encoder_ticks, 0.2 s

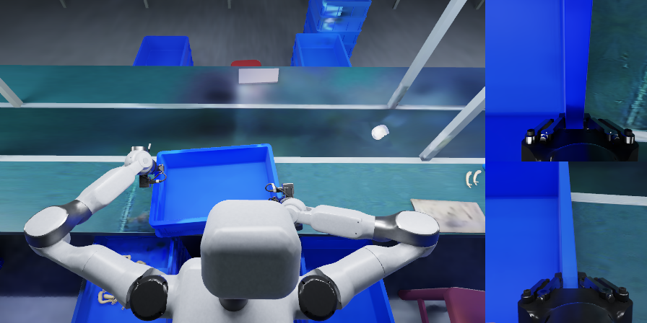R joints -143 -26 94 134 127 -10 63, 442 -182 98, 59 4 -81, 9 -100 1, 17. L joints 139 25 -95 -92 47 -40 40, 584 384 86, 42 4 -91, -10 100 0, 16. Camera -95 -22 1165, 57 0 -82, 1 -100 0
424,1754,3117,3569,3495,1931,2766,17,3627,2338,966,999,2585,1595,2504,16

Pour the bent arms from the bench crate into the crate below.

416,1753,3112,3566,3488,1936,2757,0,3610,2345,998,1002,2585,1607,2493,0
